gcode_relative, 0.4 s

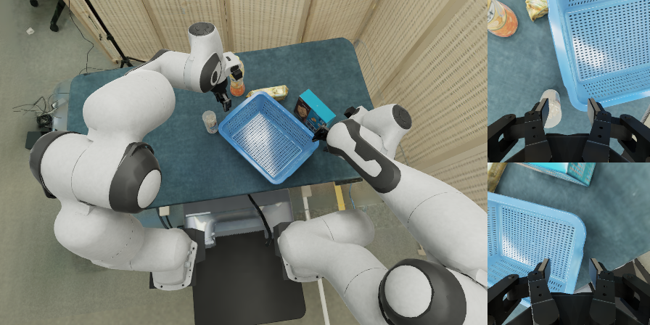R 328 -331 187, 16 34 -93, -57 -73 -37, 48. L 507 23 209, -10 -8 -99, -87 -47 13, 48. Camera -5 -37 1078, 30 -1 -95, -6 -100 -1

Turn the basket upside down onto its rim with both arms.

T1 G91 G1 X0.2 Y-2.0 Z-14.8 A1.8 B-2.6 C7.7 S48.0
T2 G91 G1 X23.9 Y-29.5 Z-13.7 A-0.3 B0.9 C4.1 S48.0
